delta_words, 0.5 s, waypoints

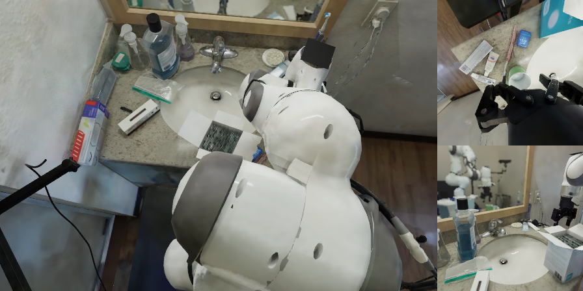R 207 796 366, -2 100 2, -91 -2 42, 88. Camera 909, 1 94 33, 100 -1 0

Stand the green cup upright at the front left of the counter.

R right 4 down 3 away 3 tipnear 1 cw 1 tipright 1
